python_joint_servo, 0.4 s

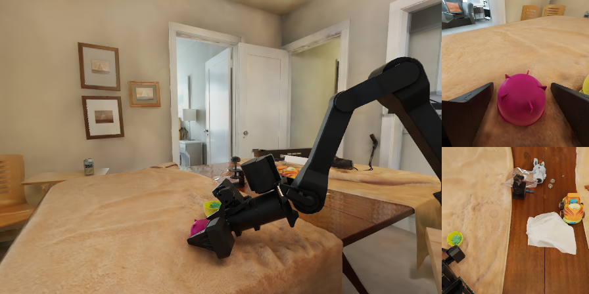R joints 25 122 51 48 0 0, 467 218 21, 83 38 -40, 42 -91 0, 81. Camera 131 559 257, 62 -78 -10, -78 -62 -1
arm.servo_j([0.439, 2.131, 0.883, 0.840, 0.007, 0.003])
arm.gripper.move(0.081)

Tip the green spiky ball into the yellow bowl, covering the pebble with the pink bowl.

arm.servo_j([0.434, 1.937, 0.879, 0.573, 0.002, 0.004])
